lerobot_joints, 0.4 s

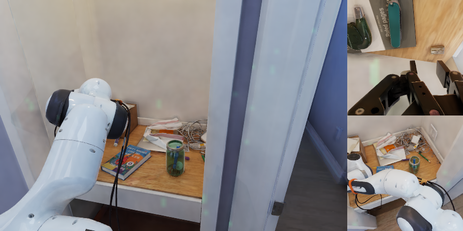R joints 28 53 31 -77 -2 131 -77, 433 636 112, -23 33 -92, -82 -57 0, 34. Camera -78 -345 761, 74 52 -43, 58 -82 0
{"j1.pos": 27.7, "j2.pos": 53.2, "j3.pos": 31.1, "j4.pos": -77.2, "j5.pos": -2.1, "j6.pos": 130.7, "j7.pos": -76.6, "grip.pos": 39}

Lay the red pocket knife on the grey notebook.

{"j1.pos": 27.8, "j2.pos": 53.8, "j3.pos": 31.2, "j4.pos": -76.3, "j5.pos": -2.2, "j6.pos": 130.5, "j7.pos": -76.8, "grip.pos": 39}
